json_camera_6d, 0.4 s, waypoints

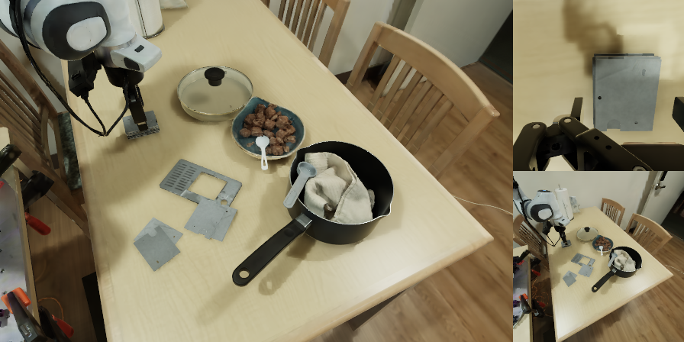R -286 -132 787, -4 61 79, -38 -74 56, 84. Camera 586, 4 -61 -79
{"arm": {"position": [-0.286, -0.132, 0.787], "rotation": [-0.923, 0.281, -0.263, -0.383, -0.737, 0.557], "gripper": 0.084}}

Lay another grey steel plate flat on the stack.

{"arm": {"position": [-0.268, -0.105, 0.724], "rotation": [-0.982, 0.119, -0.145, -0.183, -0.782, 0.595], "gripper": 0.088}}
